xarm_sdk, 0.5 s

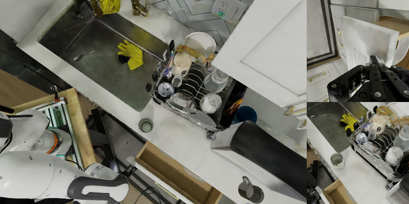R 346 -271 160, 55 12 -83, 70 48 53, 0. Camera 473 -203 1171, 8 22 -97, 94 -34 0
arm.set_servo_cartesian([346.4, -270.9, 159.7, 147.5, 10.4, 117.8])
arm.set_gripper_position(0)

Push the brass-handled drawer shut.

arm.set_servo_cartesian([434.5, -225.7, 152.4, 130.4, 7.9, 116.4])
